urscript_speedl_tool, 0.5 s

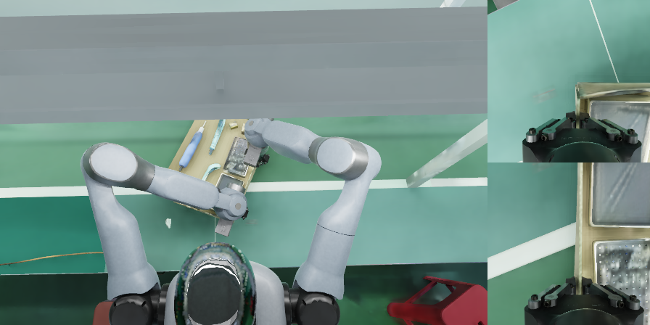R 41 1212 485, -2 100 1, -94 -2 35, 9. L -32 1208 298, 5 98 17, -94 -2 35, 5. Camera 1285, -1 92 38, 100 1 0

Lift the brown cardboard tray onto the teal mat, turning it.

speedl(in_tool([-0.012, 0.054, 0.006, -0.01, 0.00, -0.39]), a=5) # right
rq_move(255) # right
speedl(in_tool([-0.019, -0.022, 0.008, -0.06, 0.01, -0.38]), a=5) # left
rq_move(255) # left
